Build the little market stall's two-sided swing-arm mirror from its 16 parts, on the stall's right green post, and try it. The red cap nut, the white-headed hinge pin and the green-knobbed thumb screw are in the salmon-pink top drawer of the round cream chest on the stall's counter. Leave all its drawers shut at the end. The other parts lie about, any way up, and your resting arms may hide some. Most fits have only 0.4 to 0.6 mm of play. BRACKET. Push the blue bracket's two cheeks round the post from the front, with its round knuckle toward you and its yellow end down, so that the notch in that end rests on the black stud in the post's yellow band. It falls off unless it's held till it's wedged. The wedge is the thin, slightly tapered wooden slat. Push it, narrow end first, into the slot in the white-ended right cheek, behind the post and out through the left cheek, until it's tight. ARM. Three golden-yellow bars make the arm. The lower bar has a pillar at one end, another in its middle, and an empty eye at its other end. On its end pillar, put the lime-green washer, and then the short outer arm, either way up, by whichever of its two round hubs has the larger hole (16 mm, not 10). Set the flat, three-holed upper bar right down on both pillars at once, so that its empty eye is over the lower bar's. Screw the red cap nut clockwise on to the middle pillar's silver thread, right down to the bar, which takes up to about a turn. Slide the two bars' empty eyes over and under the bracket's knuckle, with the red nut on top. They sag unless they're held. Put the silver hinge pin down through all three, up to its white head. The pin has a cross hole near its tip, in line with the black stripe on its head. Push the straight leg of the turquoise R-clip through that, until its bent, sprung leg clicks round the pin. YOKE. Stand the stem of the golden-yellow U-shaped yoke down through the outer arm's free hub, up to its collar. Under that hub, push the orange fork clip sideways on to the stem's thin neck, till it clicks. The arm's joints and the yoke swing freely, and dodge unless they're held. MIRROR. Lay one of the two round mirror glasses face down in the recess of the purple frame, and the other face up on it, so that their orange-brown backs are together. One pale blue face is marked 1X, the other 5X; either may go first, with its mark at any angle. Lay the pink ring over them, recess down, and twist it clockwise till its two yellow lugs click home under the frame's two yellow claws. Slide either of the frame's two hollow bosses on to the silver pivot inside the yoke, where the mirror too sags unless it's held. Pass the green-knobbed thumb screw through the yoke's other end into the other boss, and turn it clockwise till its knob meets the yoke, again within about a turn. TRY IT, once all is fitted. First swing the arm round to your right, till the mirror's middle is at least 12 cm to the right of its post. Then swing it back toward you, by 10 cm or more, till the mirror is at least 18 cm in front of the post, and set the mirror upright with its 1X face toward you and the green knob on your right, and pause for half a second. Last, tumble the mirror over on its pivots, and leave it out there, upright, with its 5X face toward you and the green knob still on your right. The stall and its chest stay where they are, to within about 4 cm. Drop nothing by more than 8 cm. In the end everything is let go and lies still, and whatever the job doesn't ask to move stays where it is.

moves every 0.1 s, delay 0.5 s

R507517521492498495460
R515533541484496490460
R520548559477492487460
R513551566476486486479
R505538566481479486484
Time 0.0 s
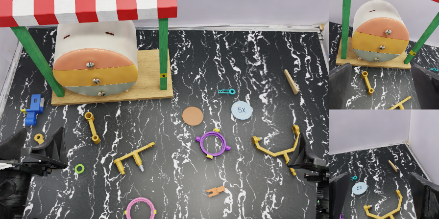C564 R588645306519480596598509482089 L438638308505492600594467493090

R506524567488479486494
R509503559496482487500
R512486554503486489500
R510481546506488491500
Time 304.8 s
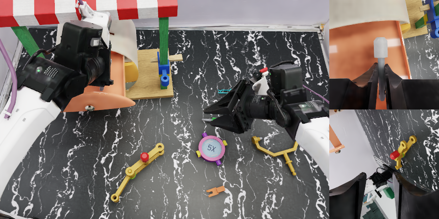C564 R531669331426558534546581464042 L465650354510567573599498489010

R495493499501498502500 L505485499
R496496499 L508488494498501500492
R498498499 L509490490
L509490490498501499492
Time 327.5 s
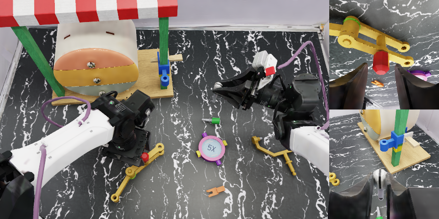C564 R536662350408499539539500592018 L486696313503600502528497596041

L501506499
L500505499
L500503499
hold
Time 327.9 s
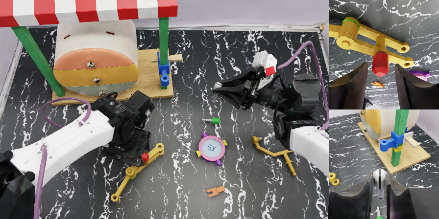C564 R536662350408499539539500592018 L486697313503600502528497596041

hold
hold
L501499500499500500460
L501499500499500500460
L501499500499500500475
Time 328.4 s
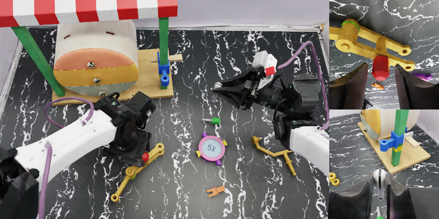C564 R536662350408499539539500592018 L486698313502600501528498596041

L500499500499500500477
L500499500499500500477
L501499500500500500477
hold
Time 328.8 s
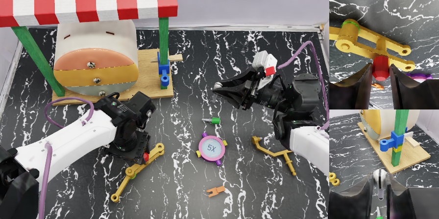C564 R536662350408499539539500592018 L486698313502600501528498596024

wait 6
L500500501500510500490
L499502503500520500490
L500502504500535500490
L500502505501546500490
L502503504501555499490
L502503503501559499490
L502503503501561499490
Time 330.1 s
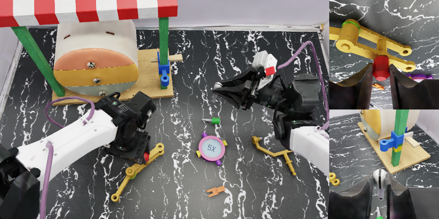C564 R536662350408499539539500592018 L486698313501600500533499594024

L501503504501561499490
L502502502502561499490
L503502501502562499490
L503502501502562499490
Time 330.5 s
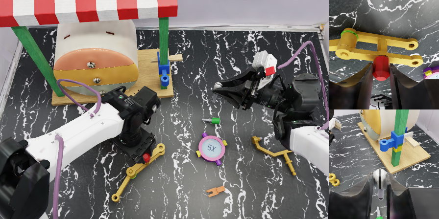C564 R536662350408499539539500592018 L488698313501600499570500571024

L502502501501562500490
L501502502501562500490
L499502503502562500490
L498503505502562500490
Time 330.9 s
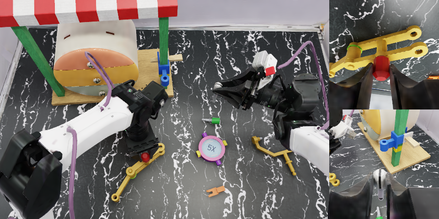C564 R536662350408499539539500592018 L489699314501600499597499525024

L497503505502562500490
L498503506502562500490
L498503508503562500490
L499503509503562499490
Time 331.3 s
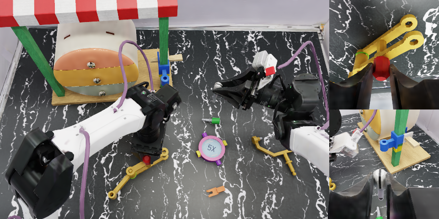C564 R536662350408499539539500592018 L491699311501600498595498469024

L499503509504562499490
L499504508504562499490
L498504506503562499490
L498504506504563498490
